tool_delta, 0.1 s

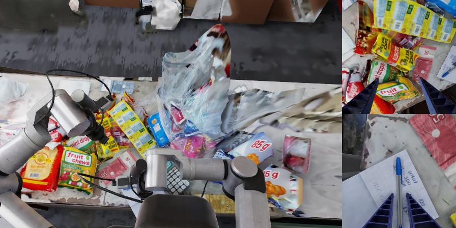R -116 1084 190, -33 94 -4, -12 0 99, 25. L -262 907 350, 6 98 21, 79 8 -60, 77. Camera 1100, 1 91 42, 100 -1 0

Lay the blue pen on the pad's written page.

R503499488500500500501 L499510501500496502499
